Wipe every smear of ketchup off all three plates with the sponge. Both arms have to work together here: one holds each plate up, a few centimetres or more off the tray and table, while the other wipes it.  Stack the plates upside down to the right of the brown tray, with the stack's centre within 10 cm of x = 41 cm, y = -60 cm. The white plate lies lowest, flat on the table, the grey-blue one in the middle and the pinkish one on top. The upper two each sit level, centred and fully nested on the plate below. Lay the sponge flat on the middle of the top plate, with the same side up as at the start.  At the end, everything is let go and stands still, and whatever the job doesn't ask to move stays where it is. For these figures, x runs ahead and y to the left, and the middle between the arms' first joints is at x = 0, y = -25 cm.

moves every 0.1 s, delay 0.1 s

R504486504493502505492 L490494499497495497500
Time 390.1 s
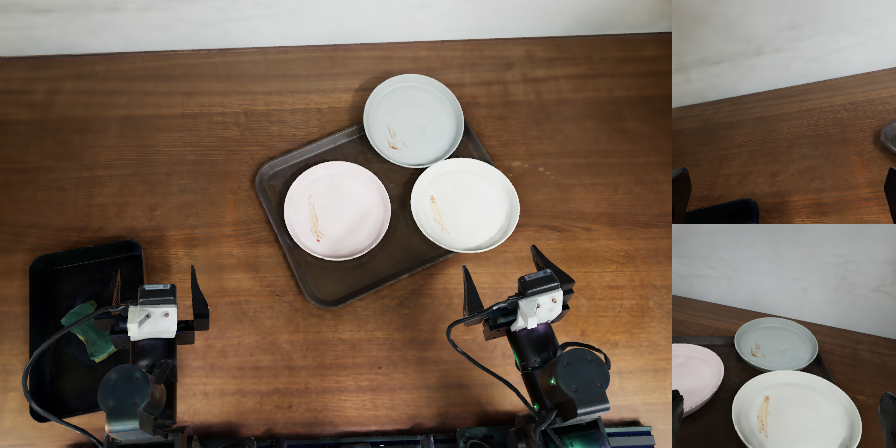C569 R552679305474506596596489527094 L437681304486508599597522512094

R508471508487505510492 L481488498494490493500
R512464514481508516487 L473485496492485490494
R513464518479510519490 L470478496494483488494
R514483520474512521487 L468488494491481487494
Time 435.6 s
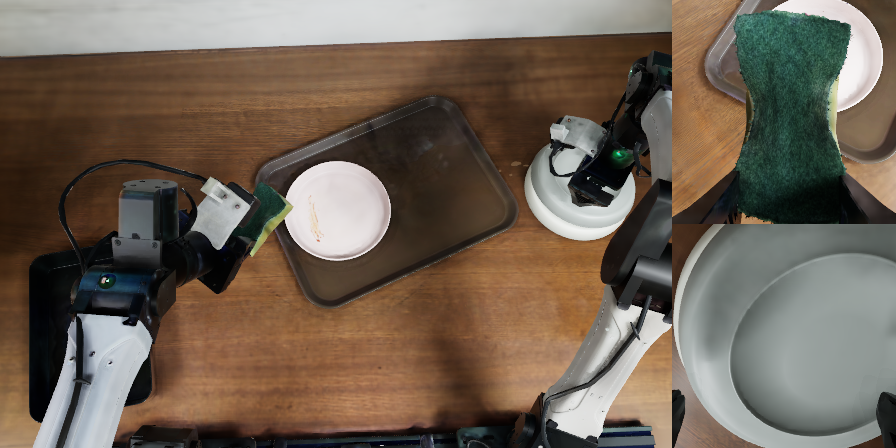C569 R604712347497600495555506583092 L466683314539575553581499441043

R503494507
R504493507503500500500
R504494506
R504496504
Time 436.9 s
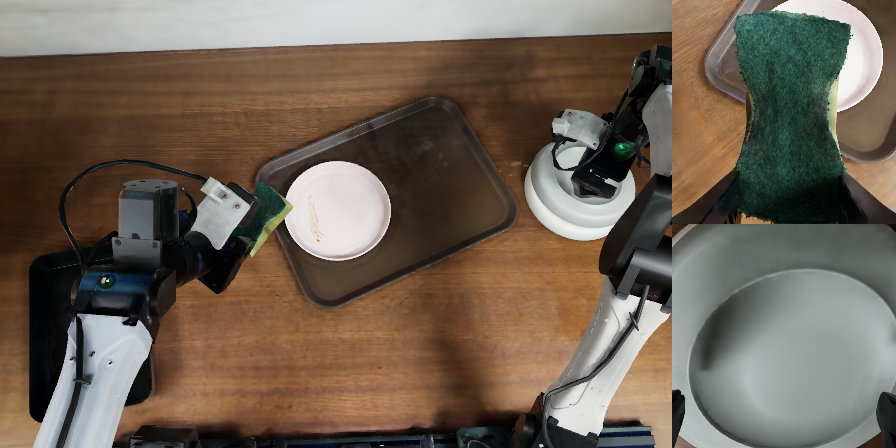C569 R606713353497600499549502587092 L466683314539575553581499441043

R499519493496495501500
R498511491498498500500
R497504492500499499500
R495505490
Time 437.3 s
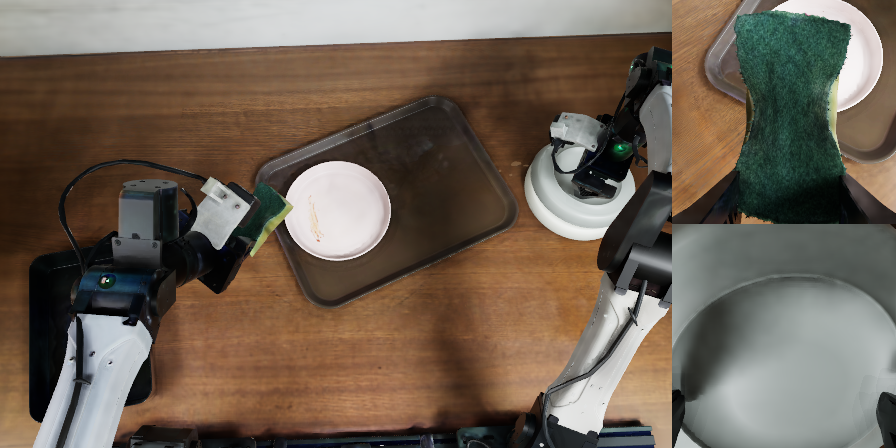C569 R606715353497600498546503589092 L466683314539575553581499441043

R493507487
R492508484
R490509482497499501500
R494506488
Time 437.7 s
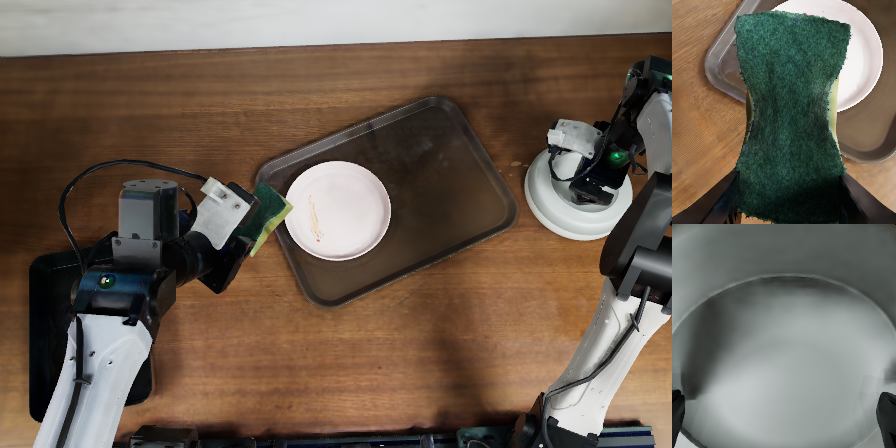C569 R605718349496600497546504589092 L466683314539575553581499441043

R496503492501500499500
R496504492
R496504492
R496504492
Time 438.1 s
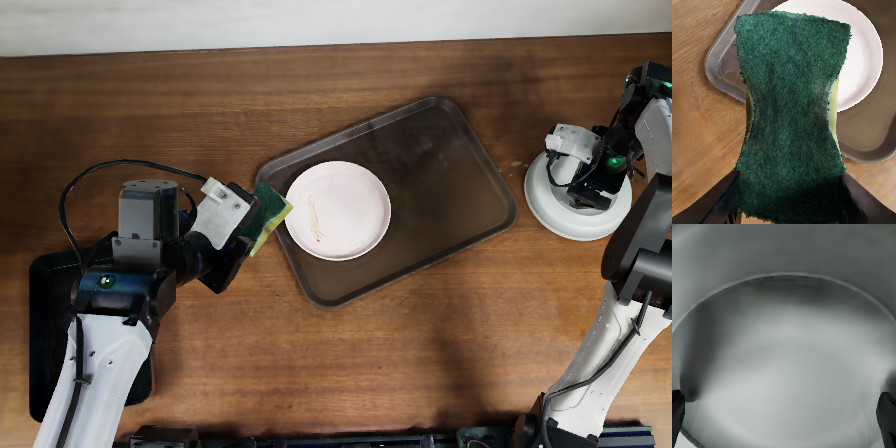C569 R605718349497600500546502589092 L466683314539575553581499441043

R496504492
R496504492
R496505493
R497504495
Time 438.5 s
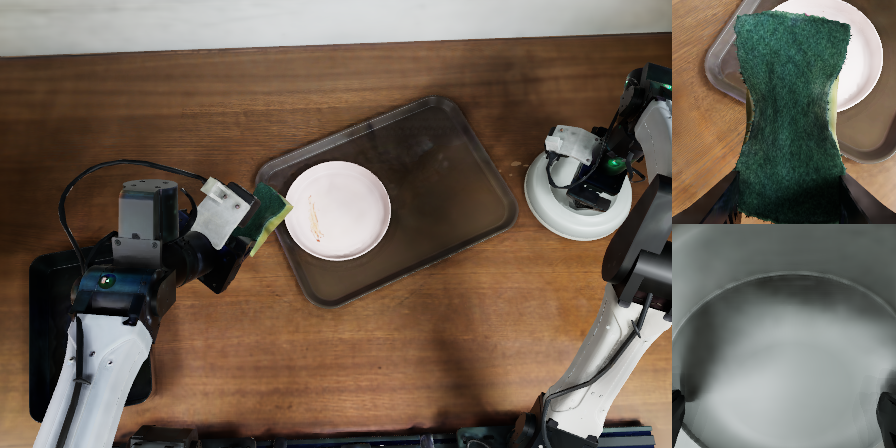C569 R605718349497600500546501589092 L466683314539575553581499441043

R497504495
R498504496
R498504496
R499503497
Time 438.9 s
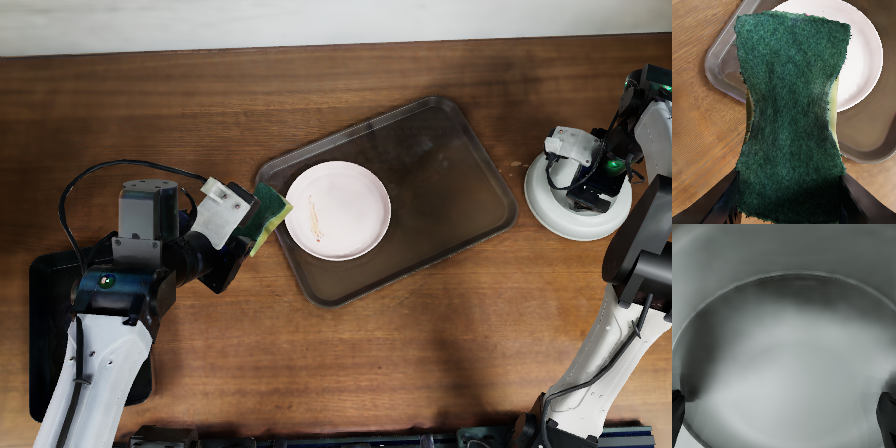C569 R604718348497600499546502589092 L466683314539575553581499441043

R499503497
R499503497
R500503497
R500503498
R500503498
R500503498
R500503498
R500503498
R500503498
R500502498
R500503499
R500503499
R500502499
R502486504501500499500
R504470509503500498500
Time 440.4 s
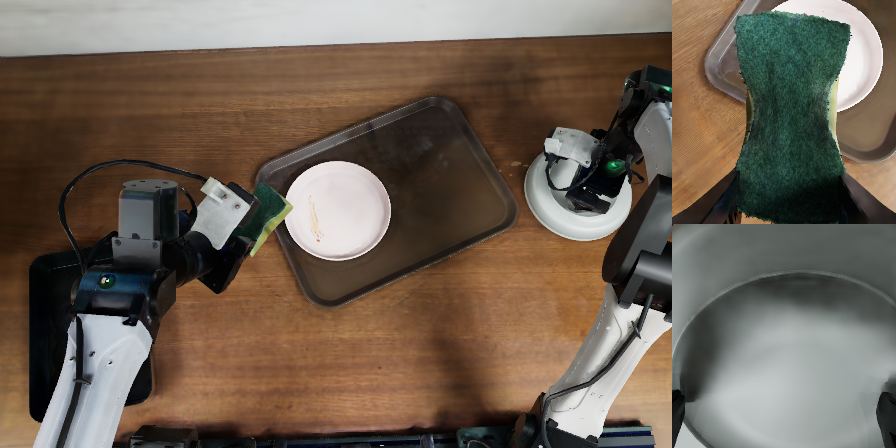C569 R604718348497600499546502589092 L466683314539575553581499441043

R503457506502500499500
R503447507504500498500
R478454502504514501483
R454461498504528504483
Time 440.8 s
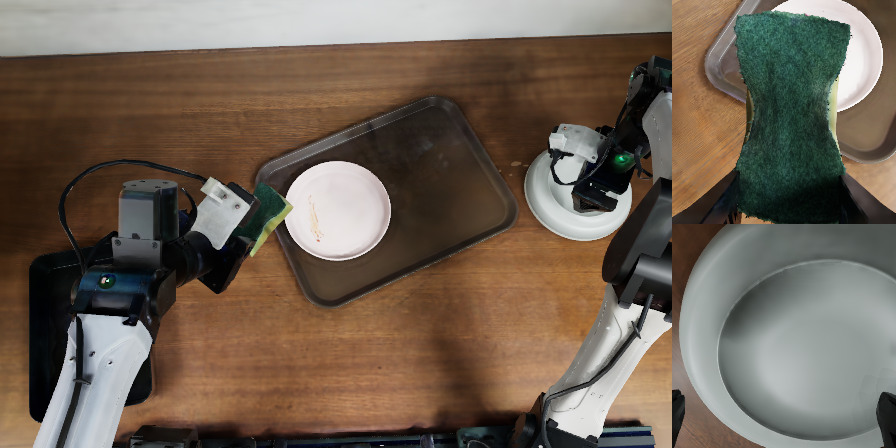C569 R603711344494600492548510587085 L466683314539575553581499441043

R435463494504539506473
R424466491504545509481
R424470489503550511477
R425473489503553512484
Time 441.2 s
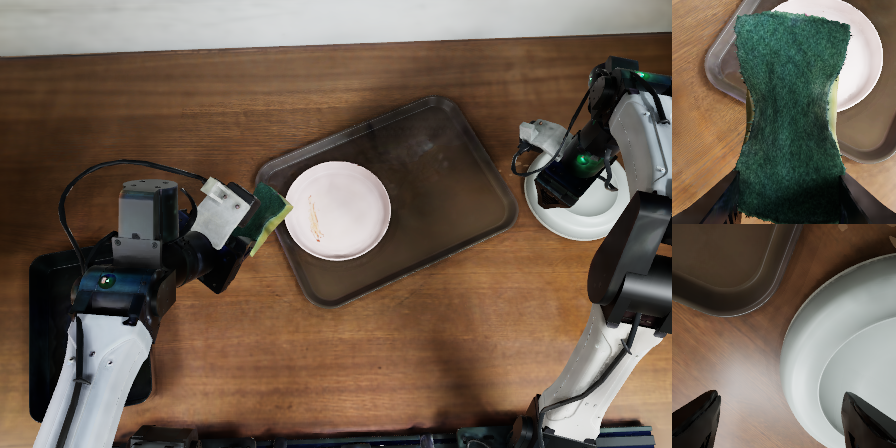C569 R580705338487599492575515564051 L466683314539575553581499441043

R425478491503554512485
R423480490502554513492
R422485489500554514495
R422488488499554515500
